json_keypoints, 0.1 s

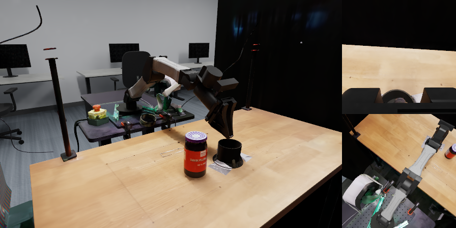R 671 102 99, 85 13 -51, 16 -99 0, 15. Camera 1139 -394 400, -82 47 -33, 50 86 0
{"arm": {"points": [569.2, 85.7, 160.8, 668.1, 119.0, 99.0, 673.6, 84.3, 99.1]}}

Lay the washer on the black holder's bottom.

{"arm": {"points": [577.6, 94.2, 140.9, 674.2, 119.6, 73.7, 677.3, 99.8, 73.7]}}
